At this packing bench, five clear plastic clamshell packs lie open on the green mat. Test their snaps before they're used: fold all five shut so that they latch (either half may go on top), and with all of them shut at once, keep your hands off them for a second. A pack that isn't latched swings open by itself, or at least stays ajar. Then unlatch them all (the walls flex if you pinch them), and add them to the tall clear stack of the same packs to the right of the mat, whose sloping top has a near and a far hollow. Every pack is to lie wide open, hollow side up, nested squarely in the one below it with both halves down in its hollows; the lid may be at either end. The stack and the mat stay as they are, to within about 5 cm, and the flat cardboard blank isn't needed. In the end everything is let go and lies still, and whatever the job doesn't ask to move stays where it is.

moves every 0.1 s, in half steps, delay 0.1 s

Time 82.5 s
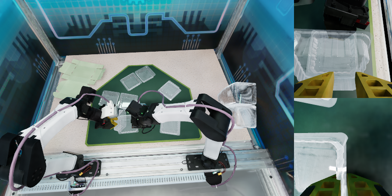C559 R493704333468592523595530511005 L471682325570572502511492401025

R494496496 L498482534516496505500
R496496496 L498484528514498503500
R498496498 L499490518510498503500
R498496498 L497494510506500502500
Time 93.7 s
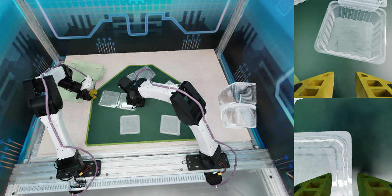C559 R490702365489596528597516484029 L434696372571571502506498400025

R500518498 L515544509
R502518496 L516534505
R502518496 L514524503
R502518496 L512520501
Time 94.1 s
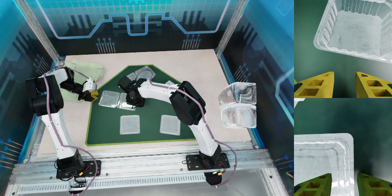C559 R490703365488595528597516484029 L435700374570571504506499400025

R502514496 L512520499
R500508498 L512520497
R498504498500498500471 L512518497
R498504498500498500471 L512516497
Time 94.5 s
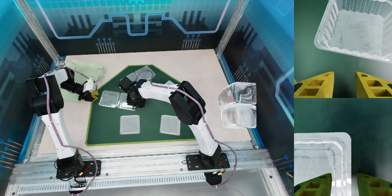C559 R490704365488596527598516486020 L435701374570571504506499400025

R500502498500500500489 L506510500
R506504494 L502504502
R506504494
R506504494
